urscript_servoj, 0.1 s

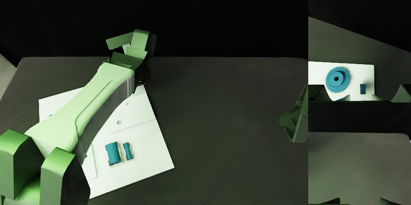R joints 0 73 72 -42 0 0, 336 -253 232, 73 -1 -68, -1 -100 1, 74. L joints -19 136 116 -35 -27 -33, 554 119 63, 63 27 -73, 39 -92 0, 39. Camera 201 32 567, 47 3 -88, 1 -100 -2
servoj([-0.0002, 1.2695, 1.2617, -0.7404, 0.0043, -0.0037]) # right
rq_move(0) # right
servoj([-0.3292, 2.3746, 2.0287, -0.6135, -0.4757, -0.5764]) # left
rq_move(119) # left

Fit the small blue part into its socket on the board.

servoj([-0.3266, 2.3754, 2.0255, -0.6164, -0.4769, -0.5789]) # left
rq_move(120) # left
